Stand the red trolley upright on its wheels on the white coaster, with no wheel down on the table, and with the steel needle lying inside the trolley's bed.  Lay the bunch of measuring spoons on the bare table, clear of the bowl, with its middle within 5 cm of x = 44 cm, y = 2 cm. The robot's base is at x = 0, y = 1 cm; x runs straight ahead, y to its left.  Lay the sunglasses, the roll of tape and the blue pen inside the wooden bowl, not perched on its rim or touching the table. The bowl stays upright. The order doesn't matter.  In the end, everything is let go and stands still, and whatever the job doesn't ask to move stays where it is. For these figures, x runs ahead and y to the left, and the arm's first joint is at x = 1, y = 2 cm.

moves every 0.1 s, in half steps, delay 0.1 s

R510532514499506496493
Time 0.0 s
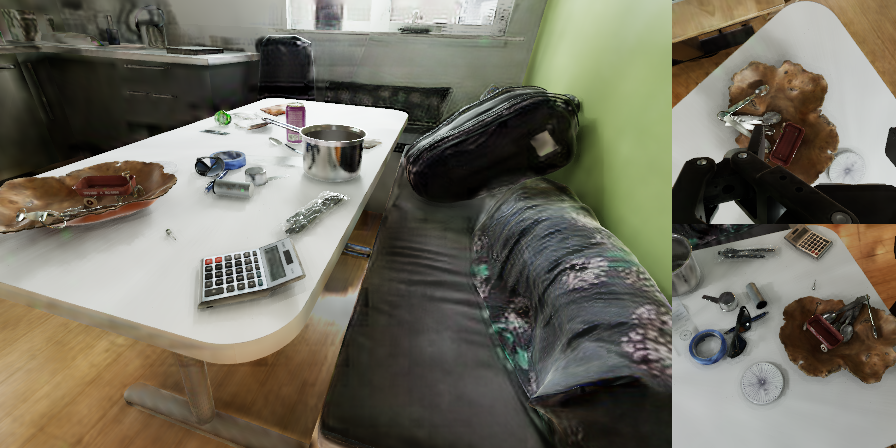C531 R369485373476597505448483584088e340409259

R519566528499514494493
R530604544498520489485
R537628554496526487491
R541640561496528487483
R543642561496530487491
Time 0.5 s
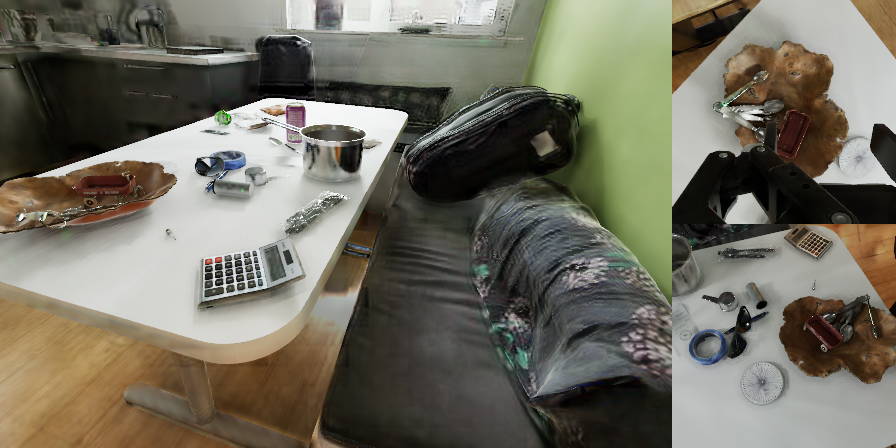C531 R372499379482598508455485588070e341407265

R545642563496530487483
R545640563497532485491
R547640564497530485484
R545640565498530487491
R542642567500530488484
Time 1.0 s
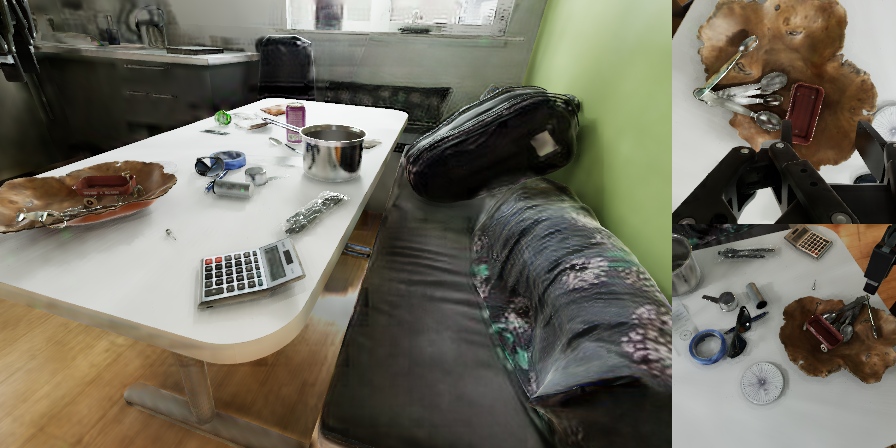C531 R380524389493599510470489595048e349404283

R542644569502530490491
R536636568501528492486
R532626569503526494493
R520586557504520499494
R512550545504514503500
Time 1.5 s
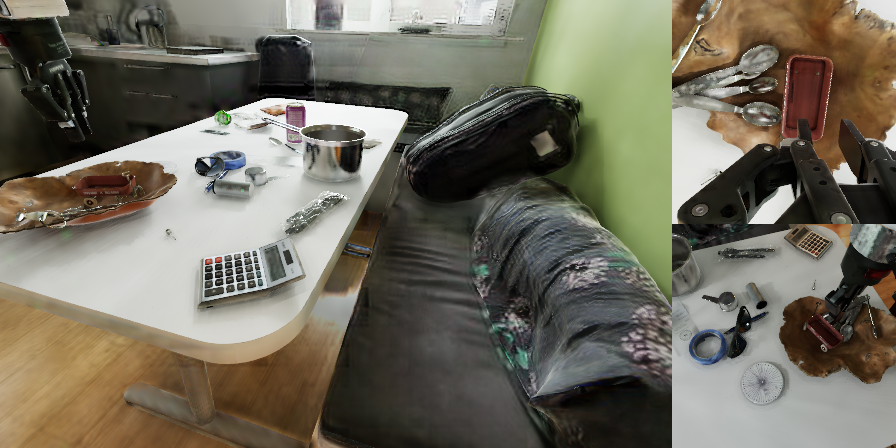C531 R387548398505599511485490598028e366406304

R511520530502508502500
R510500522
R511494516
R510496512
R509498508
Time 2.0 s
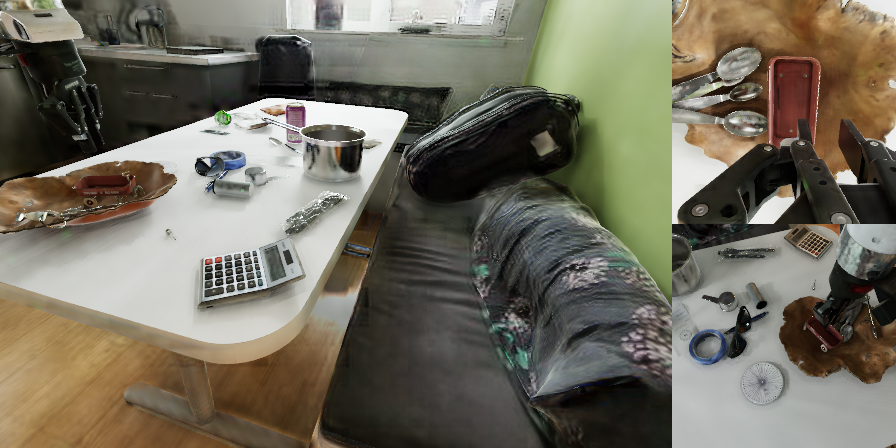C531 R387552402504599512489489599028e373409311

R506502503
R504504501
R502504498
hold
hold
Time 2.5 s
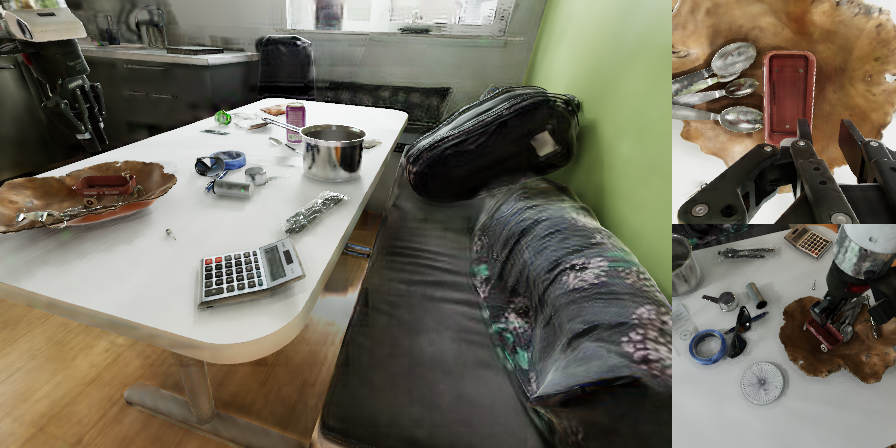C531 R388552402504599512489489599028e373409311

hold
hold
hold
R504526503502500502500
R509550506
R509550508
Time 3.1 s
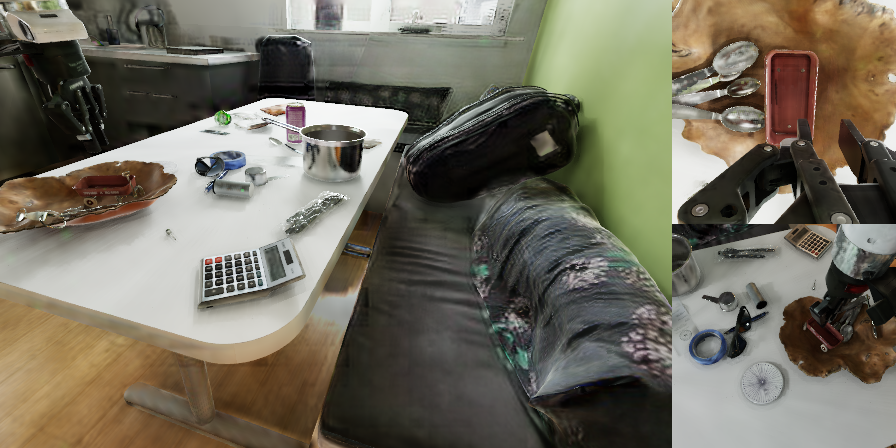C531 R389553402505599511489490599028e374410312

R503558515
R496556520
R492552521
R488540518
R488532518
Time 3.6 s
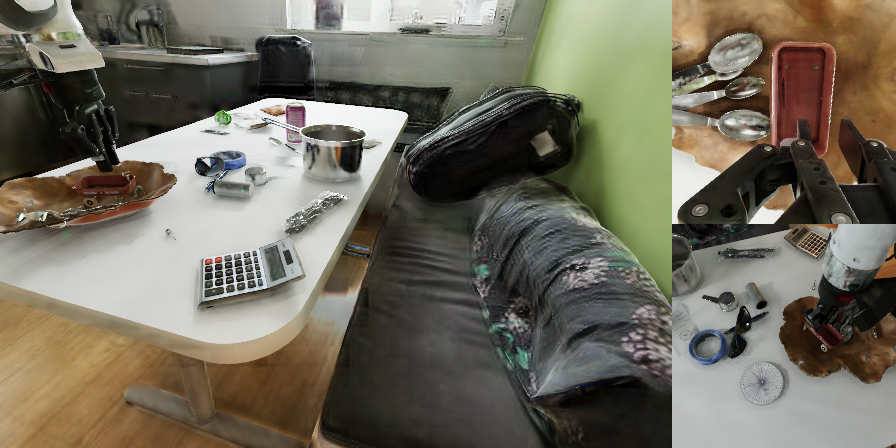C531 R391563402504599510490491599028e381414318

R488526518
R491522517
R491520515
R491520515
R491520515
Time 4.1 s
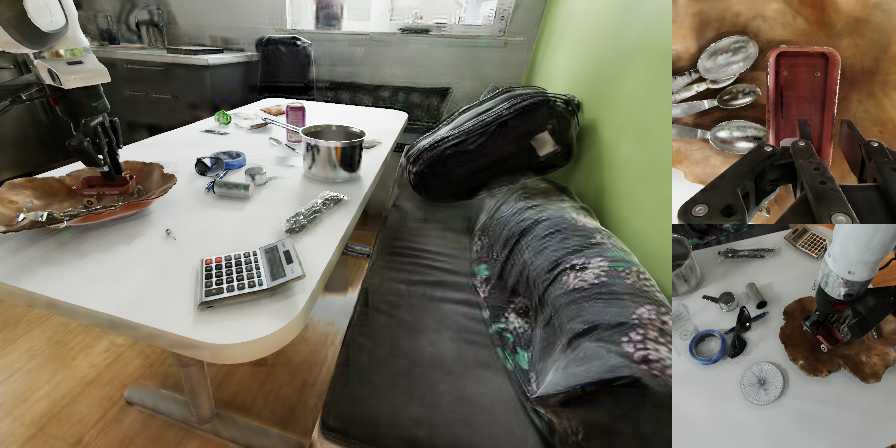C531 R391568403504599510490491599028e383417322

R489520514
R489514514
R490508512
R490502512
R490498512
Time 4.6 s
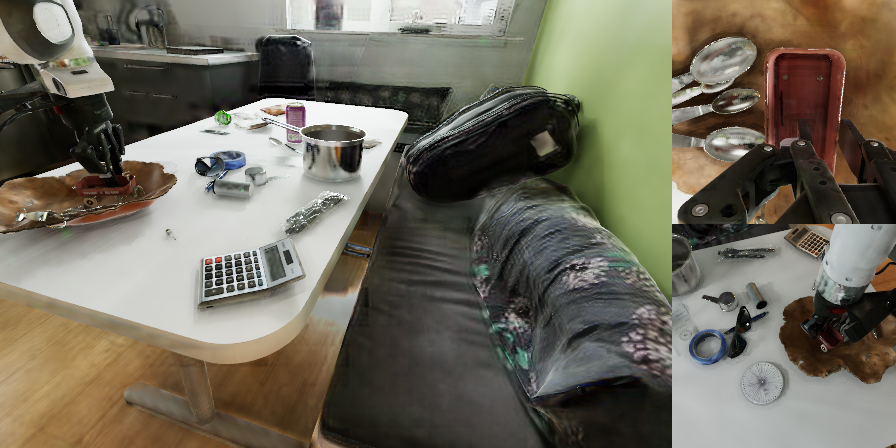C531 R391571403503599510490491599028e384419325

R490498512
R490498510
R490500508
R493500503
hold
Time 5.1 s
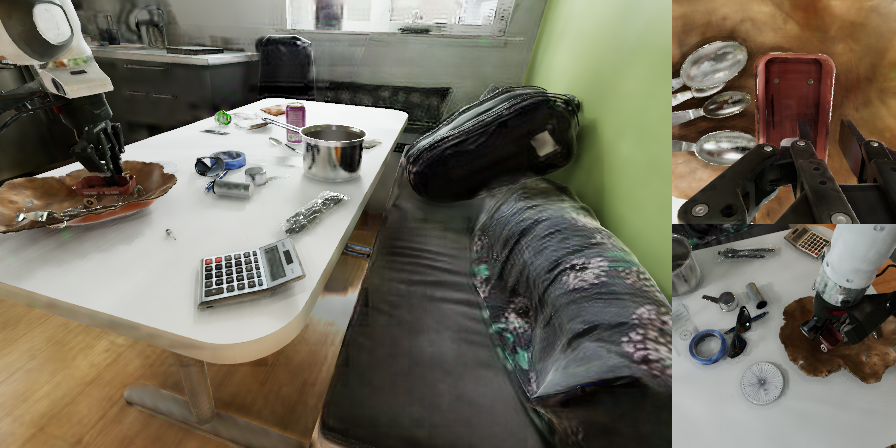C531 R390571405503599512490489599028e383419325

hold
hold
hold
hold
hold
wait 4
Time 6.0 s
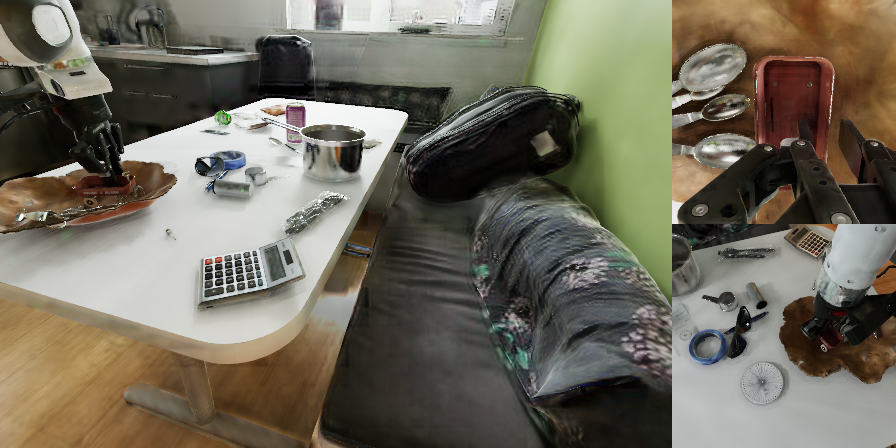C531 R390571405503599512490488599028e383419326

R500498500500500500472
R500498500500500500472
R500498500500500500474
R500498500500500500485
R500498500500500500495
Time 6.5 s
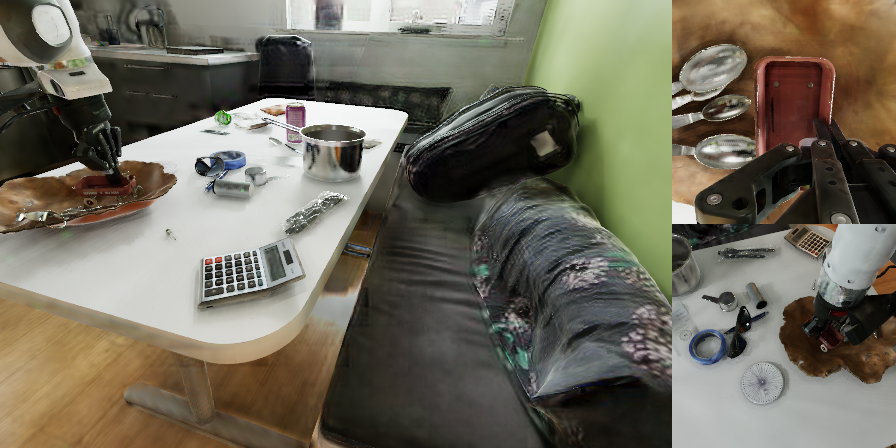C531 R390571405503599512490488599004e383419325

hold
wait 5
R500462498
R500424498
R503388496
R509364494
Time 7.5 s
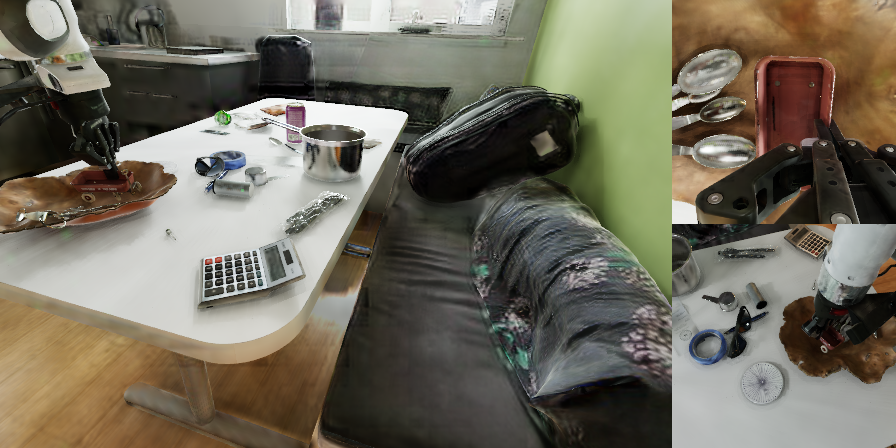C531 R389567406502599513491487599004e382417323

R511392486
R508430481497496495496
R506468481
R503490482
R504496489
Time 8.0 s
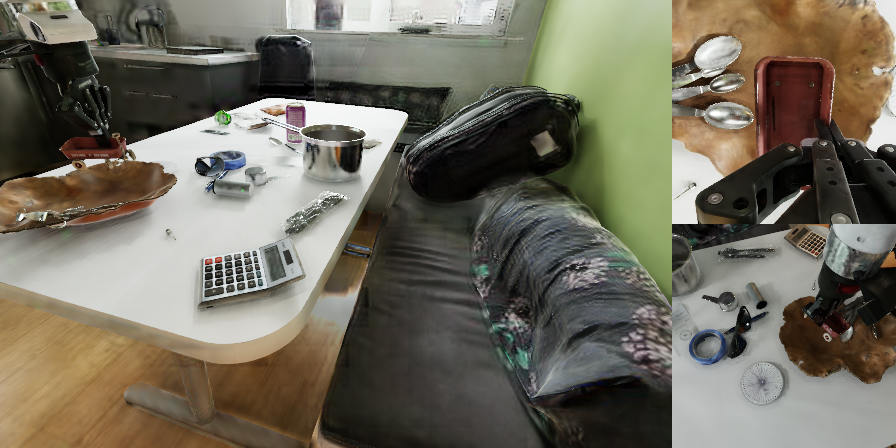C531 R390553406503599513490487599004e375410313

R505494493
R504492499
R502492500
R500492502
R500494502
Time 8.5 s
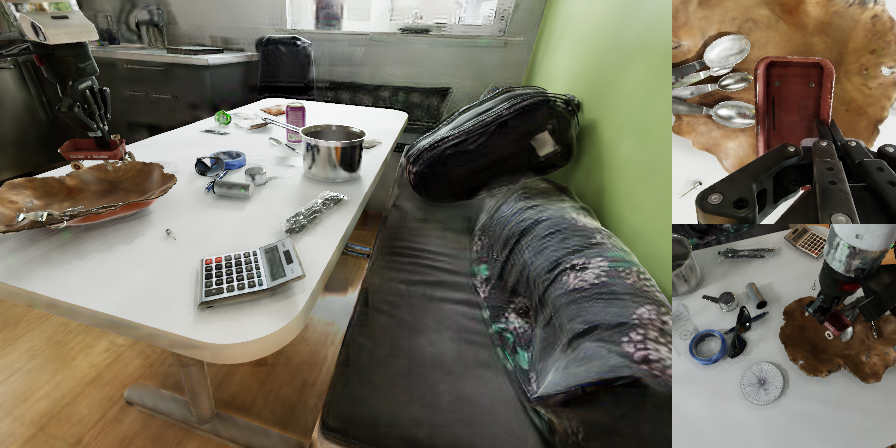C531 R390553404503599512489489599004e375410312

R500496502
hold
hold
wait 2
R497502538496500501496
R494504576492500500496
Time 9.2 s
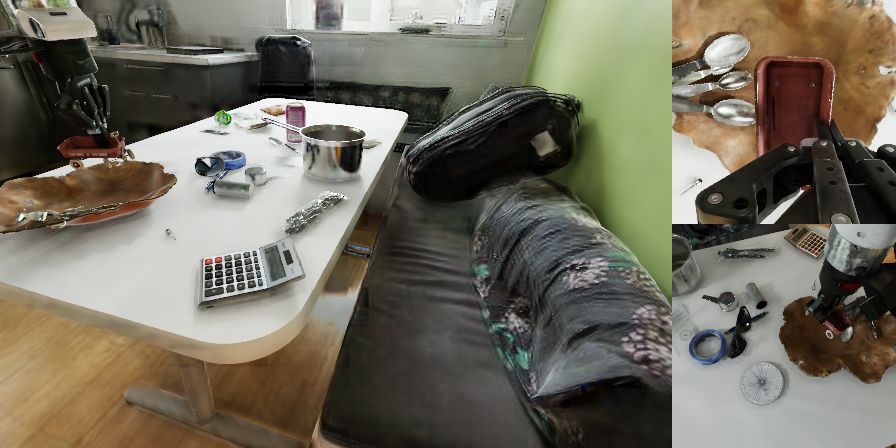C531 R390552404503599512489489599004e375410313

R487506622490500500496
R483514654487502502496
R484524668485502503496
R487532675483502503496
R493540678482504501496
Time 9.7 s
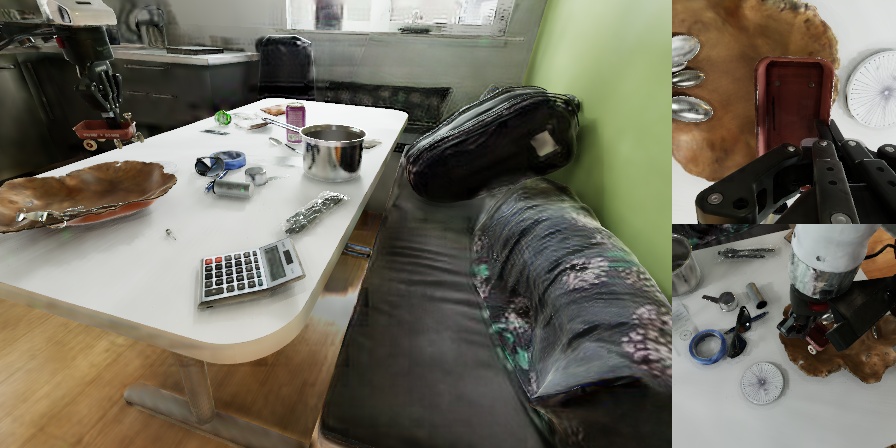C531 R387548423502600505488496599004e379416322

R494544680482504499496
R498564660484504497496
R500584640486504497496
R506578597491504496496
R510564563495504495496
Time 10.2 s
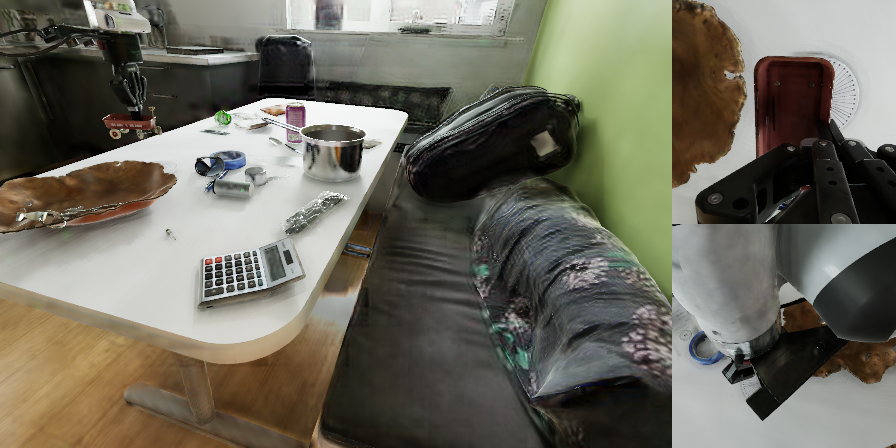C531 R384552448500600495487505599004e384433342

R511542539497504493496
R512522525500504492496
R511512518500502492496
R508512514500502492496
R504514511500502492496
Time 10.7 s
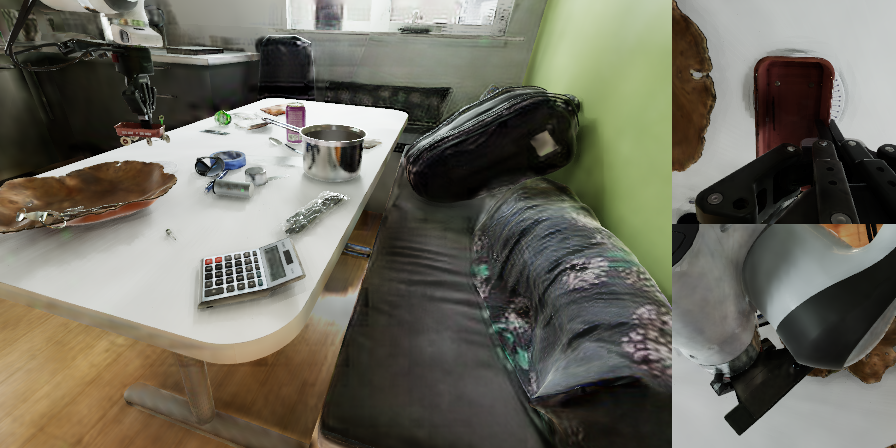C531 R385557453500600494488506599004e384442348

R500516508
R501512504
R502506502
R504500501
R504496499
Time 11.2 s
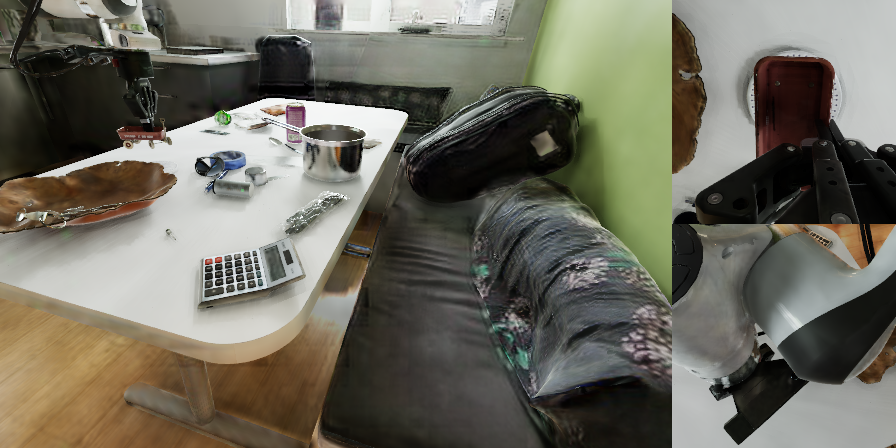C531 R385559454503600493489507599004e383444349

R502496498
R498496498
R499498496
R499498496
R499498496
R499498496
R499498496
R497514495
R497530495
R496546497
R496556499
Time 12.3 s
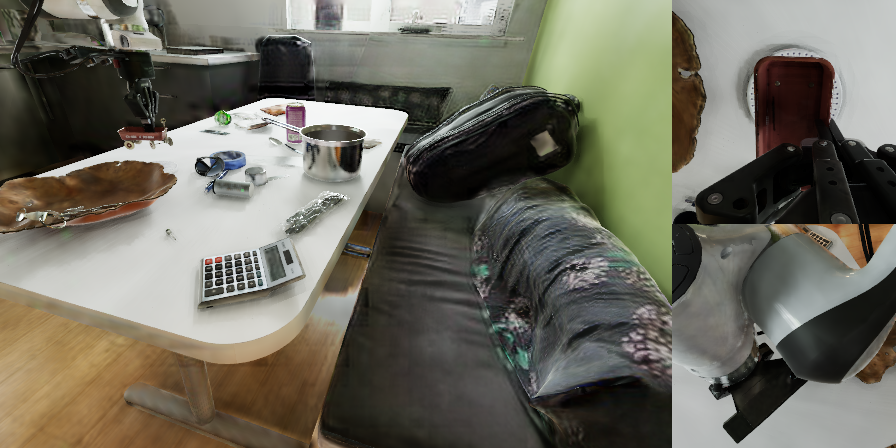C531 R385560454503600493489508599004e383444350

R497552504
R499546506
R499538508
R498532510
R498530510
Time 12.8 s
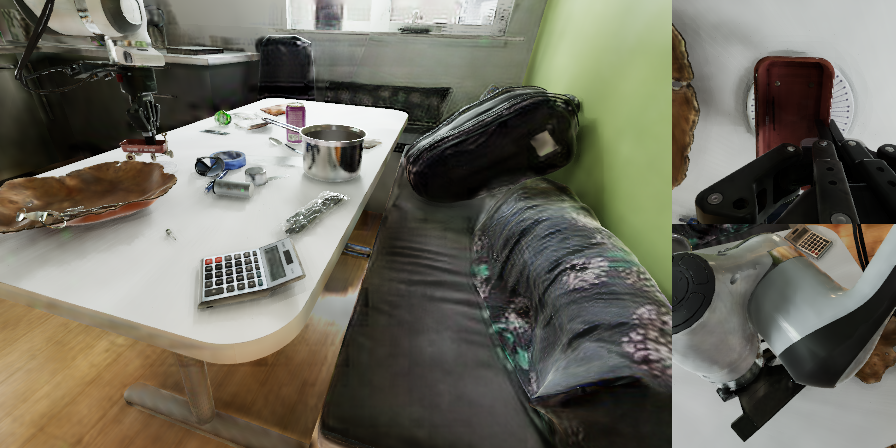C531 R385567453502600492489508599004e384447351

R498528510
R498524510
R498524512
R500526512
R500522512
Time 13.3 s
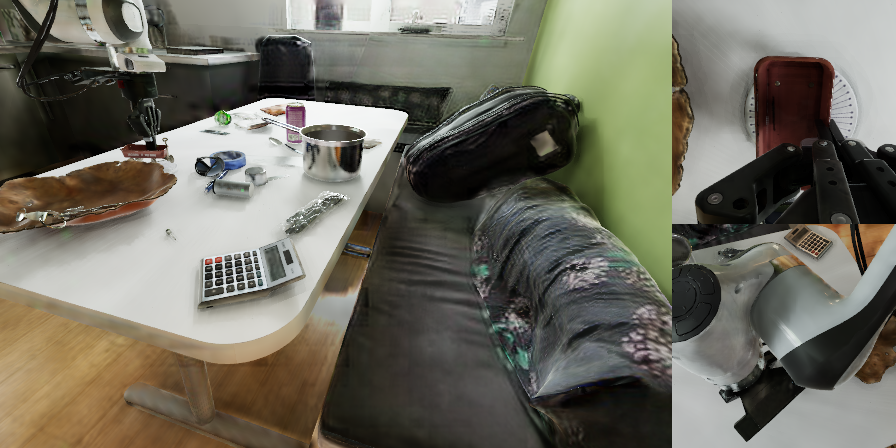C531 R385570452502600492489508599004e384449352

R500518512
R500514512
R499510514
R500510512
R499506508
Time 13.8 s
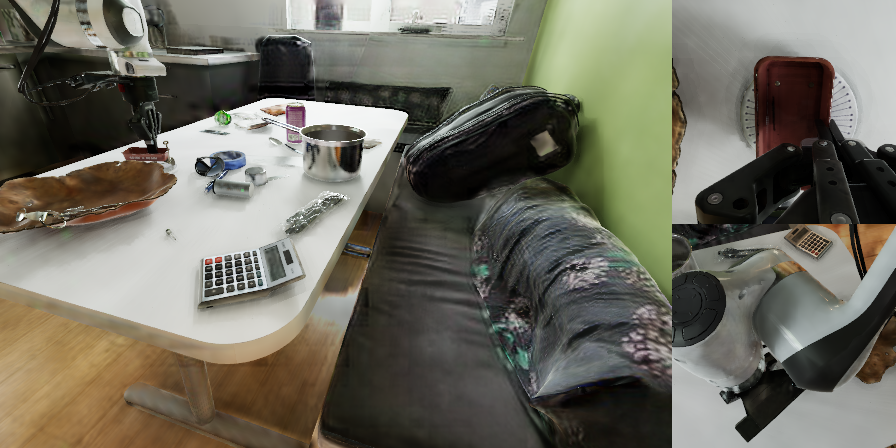C531 R385572453502600493489507599004e384449352

R501504506
R501502504
R502502502
hold
hold
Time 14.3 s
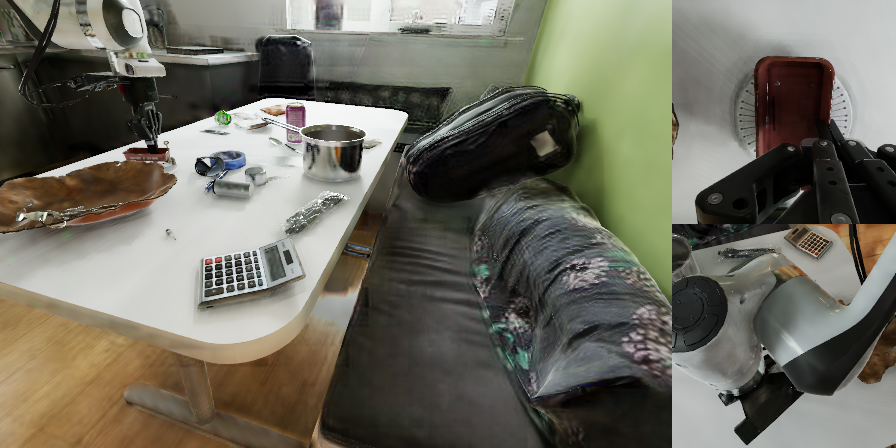C531 R385572454503600494489507599004e383450353

hold
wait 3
R500502498500500502517
R500502498500500502517
R500502498500500502515
R500498500500500502506
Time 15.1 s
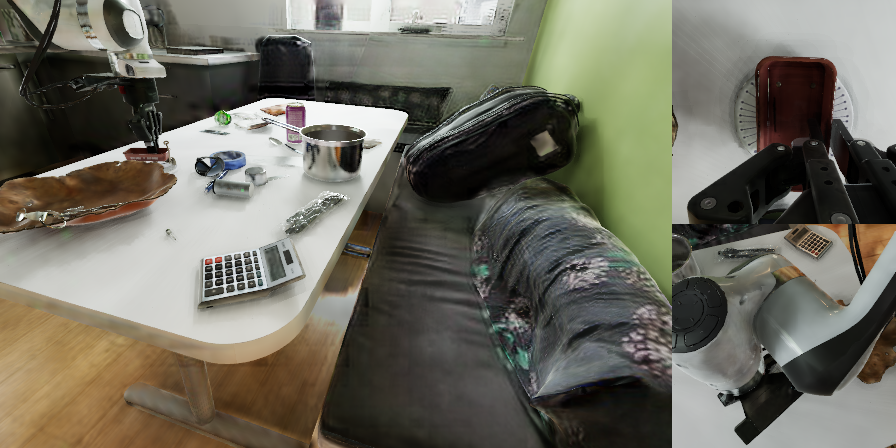C531 R385573454503600493489507599017e383450353

R500496502
R500496500
R500496500
hold
hold
R498498498
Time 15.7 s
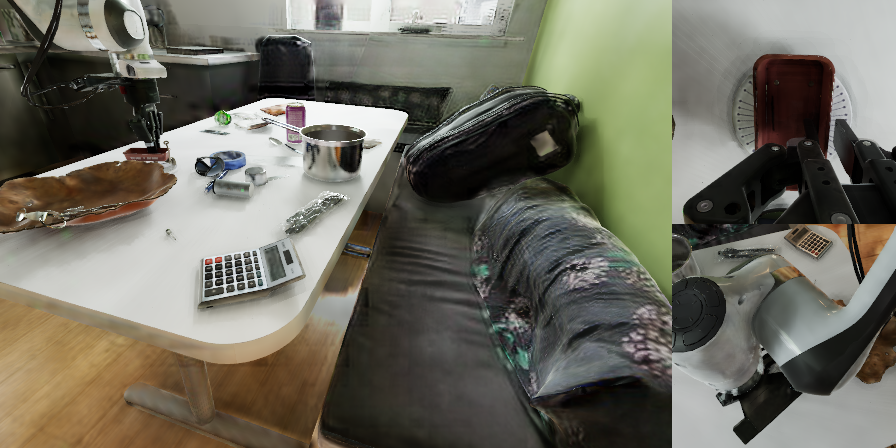C531 R385573454503600494490507599020e383450353

R496498497
R496462497
R496426497
R506394479500504500500
R516370456498510500500
R535398411498522498500
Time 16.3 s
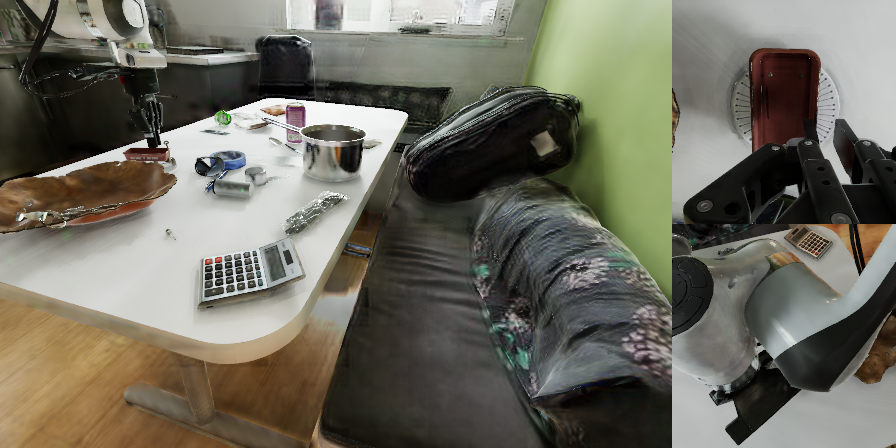C531 R386565456502600495491505599020e384447351

R551434371498532498500
R561470341498540498500
R567490329501544496500
R568494326503546496500
R564492325503548494500
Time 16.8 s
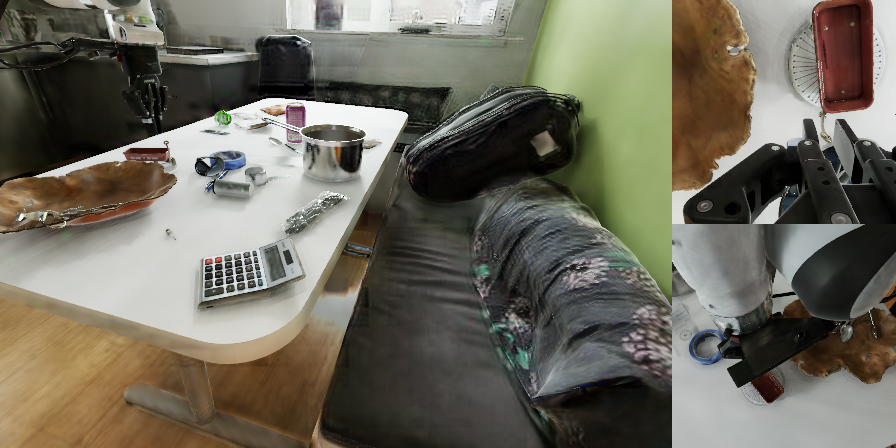C531 R396556440500600495509505599020e385432339

R561486326505548495505
R559484330505548495505
R559484330505550497506
R558484332505550497500
R560486334505550497500
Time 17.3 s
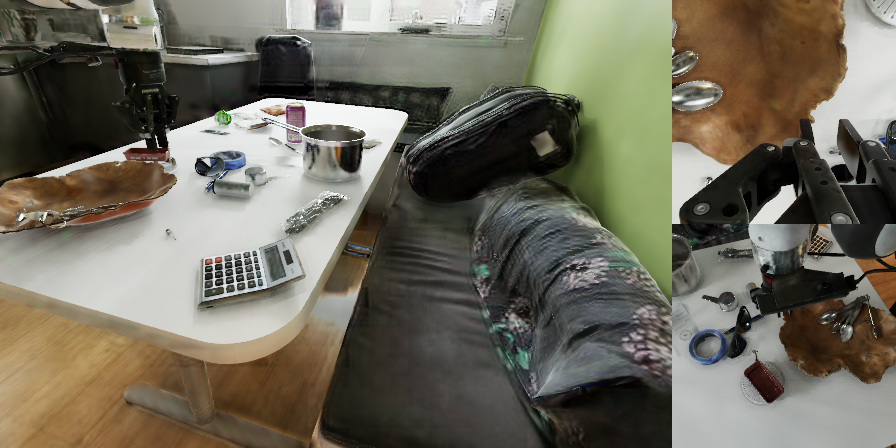C531 R410556414499600497536503593026e385420325

R559486336505548497500
R557490338505548497500
R556492342505548497500
R545528360503544496500
R535560380503538496500
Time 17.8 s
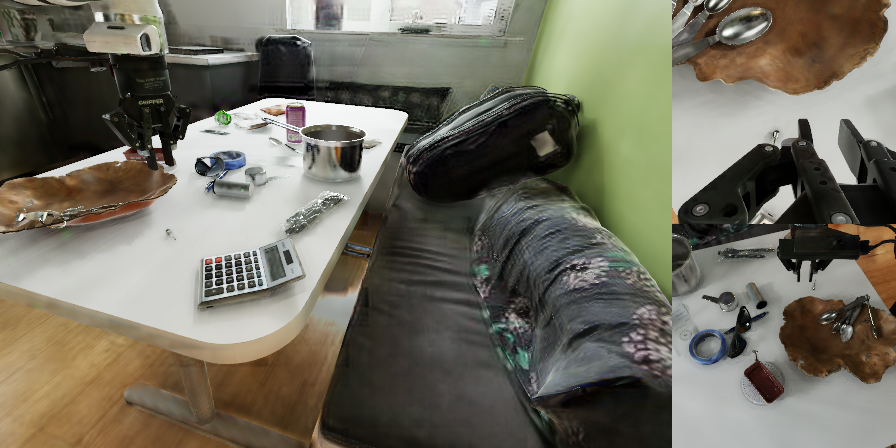C531 R424557389499600499560502580027e384413314

R513590419503526496500
R501608451502516498500
R495584475500510498500
R494554487500506498500
R498524491
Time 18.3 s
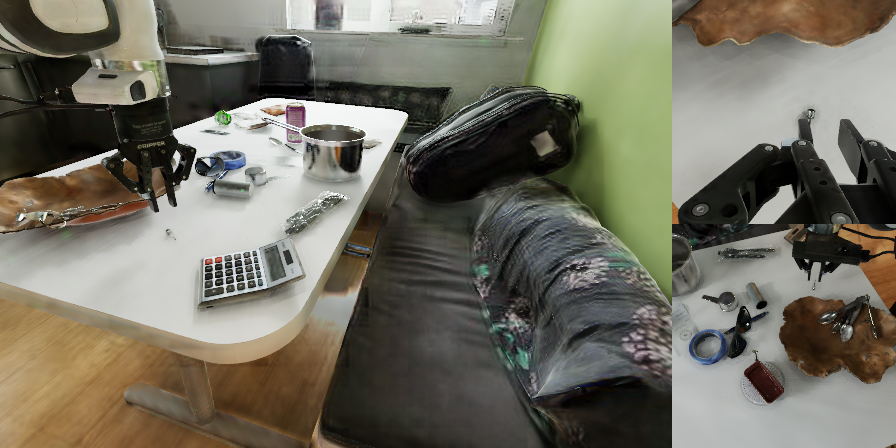C531 R427571377499600500569501572027e388415316

R501504496
R503498496
R503496496
R501498494
R499498494
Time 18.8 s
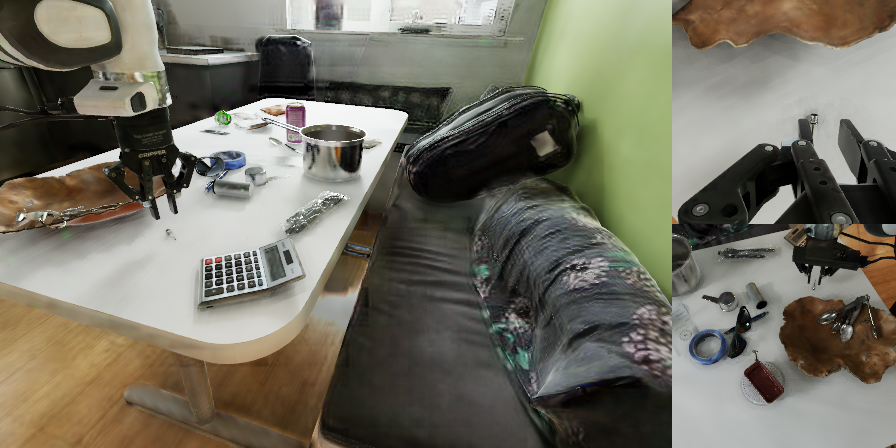C531 R427573377499600500570500571027e390417317

R497498493
R497498493
R495498493
R495498495
R497496495
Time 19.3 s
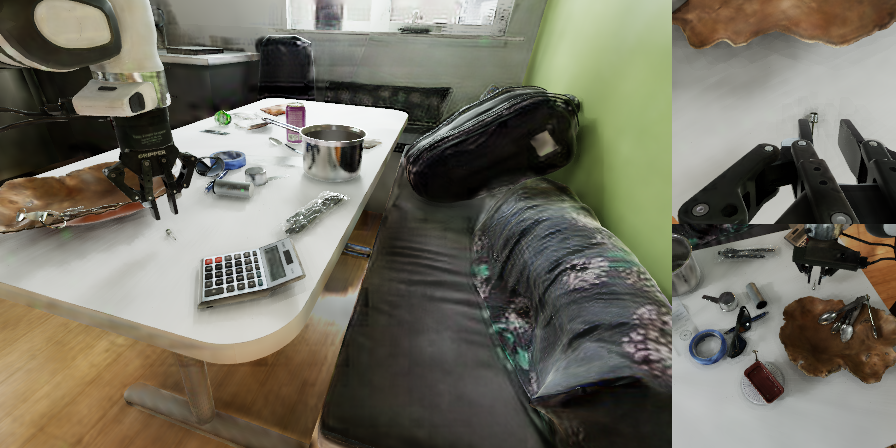C531 R427573376500600500571500571027e390417317

R498496498
hold
hold
hold
hold
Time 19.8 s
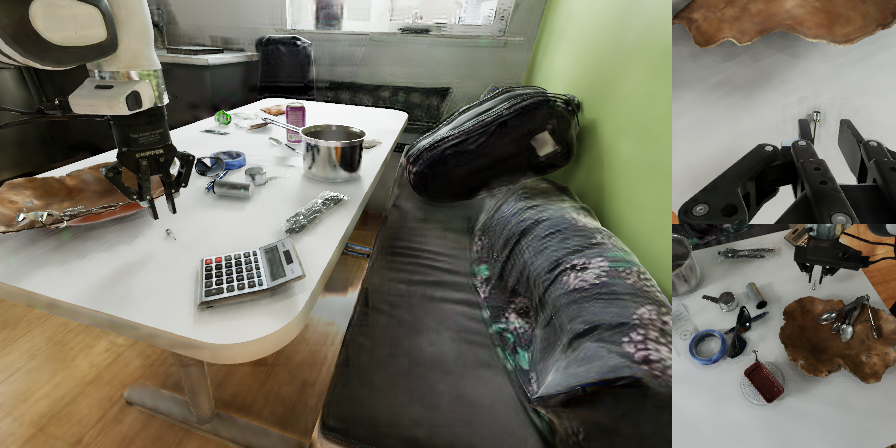C531 R427572376500600500571500571027e389416317

hold
R502516498
R505528497
R505536497
R504538499
R504538503
R503536505
R503534507
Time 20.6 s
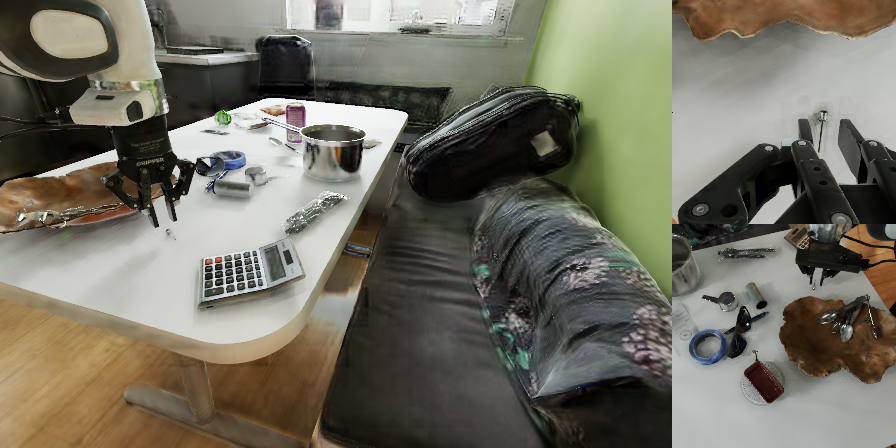C531 R427576374500600500571500571027e391418318

R504534509
R504534509
R506532509
R508526512
R508522512
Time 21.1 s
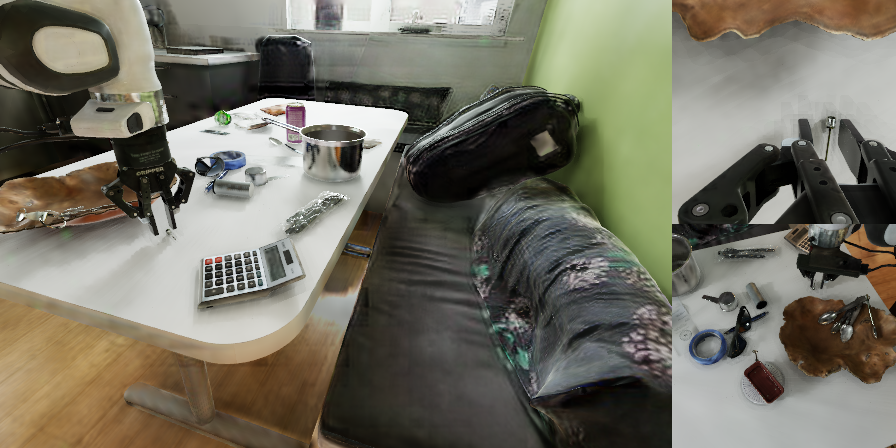C531 R426579374500600500570500571027e392419320

R510518514
R510516514
R510514514
R508514514
R506514511
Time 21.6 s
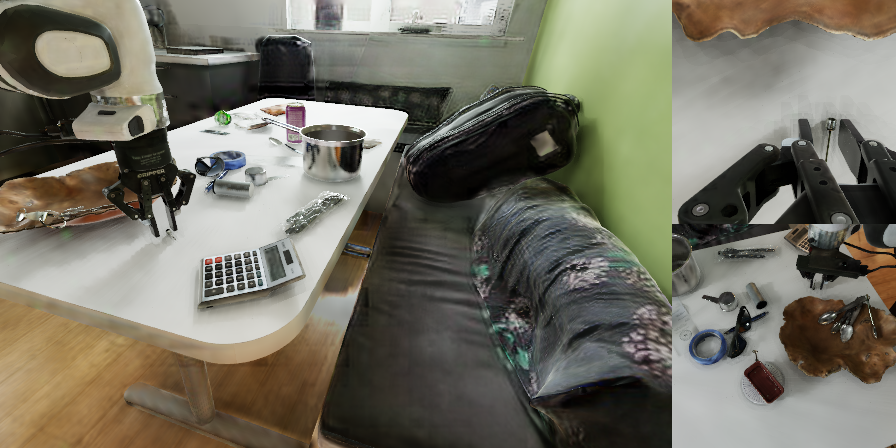C531 R427580374500600500571500571027e393420321

R504512509
R503508505
hold
hold
hold
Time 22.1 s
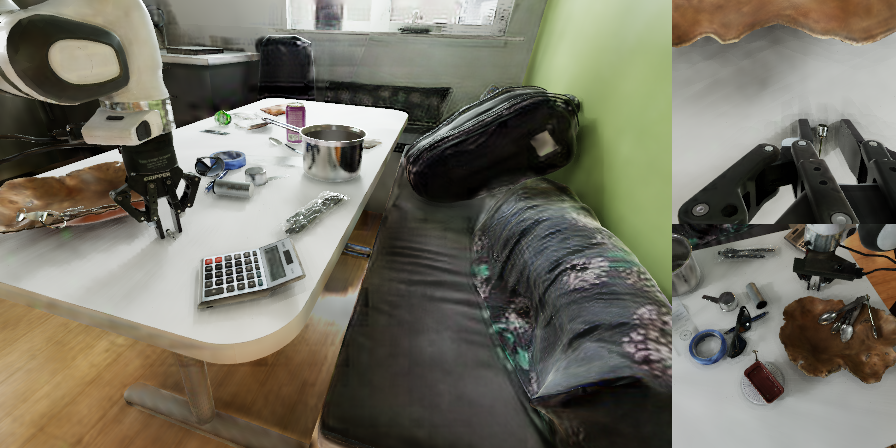C531 R428581375500600500571500571027e394422323

hold
R498498498500500500473
R498498498500500500473
R498500498500500502475
R498500498500500502486
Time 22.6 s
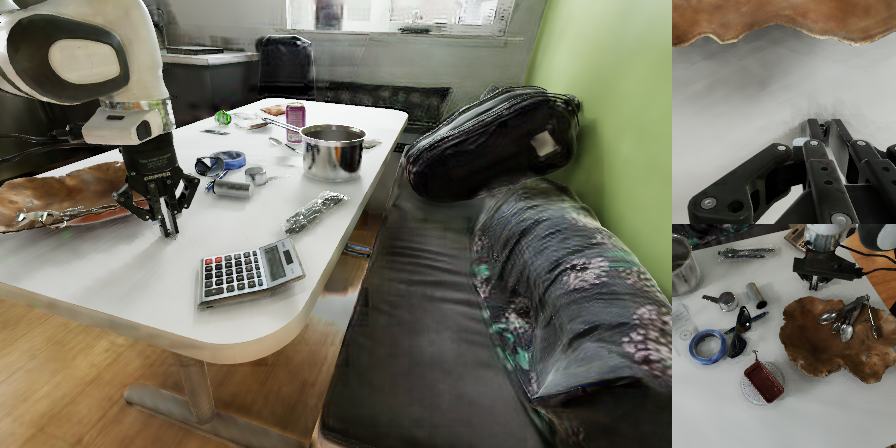C531 R428581376500600500571500571010e394422323

R498500498500500502493
R498500498500500502493
R498500498500500502493
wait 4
R498468498
R498438498
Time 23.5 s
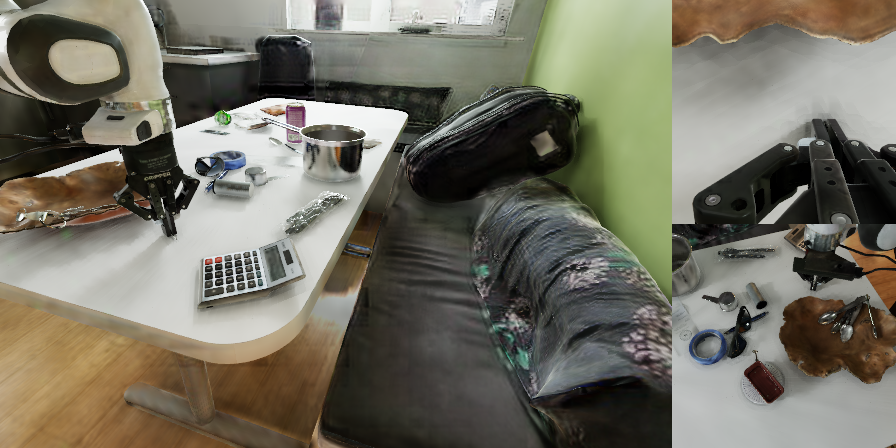C531 R428581376500600500571500571007e394421322

R498410498
R500386500
R499404496
R496432491
R492462486
